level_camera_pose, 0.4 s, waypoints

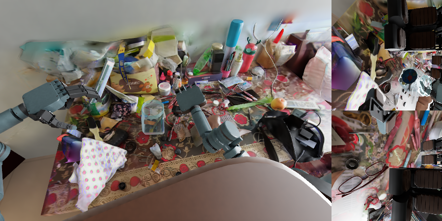R 91 569 524, 24 95 21, -13 25 -96, 72, tips -76 -65 115, -91 -147 119, -70 -162 116, -14 -81 61, 5 -92 54. L -310 439 361, 20 98 6, 46 -15 87, 115, tips -78 57 118, -104 184 107, -80 198 102, -12 82 61, 8 92 53. Base. Head -22 49. Camera 627, 0 76 65, 100 0 0
R523642381524595521487525404072t500500500i500500500m500500500r500500500l500500500 L422610340520598506546485587115t500500500i500500500m500500500r500500500l500500500 B500500500 E500500

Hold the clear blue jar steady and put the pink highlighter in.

R523642381524595521487525404073l500500499 L458617348517598492555497584116r500500501 B500500498 E501500
